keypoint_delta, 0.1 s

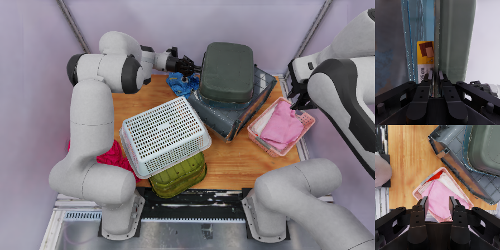R 346 549 412, -5 98 17, -6 -17 98, 34. L 42 737 749, 96 0 -28, 0 -100 1, 8. Camera 953, -1 86 50, 100 1 0

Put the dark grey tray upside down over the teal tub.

R500500500500499504500501496 L500499498500487500500516500
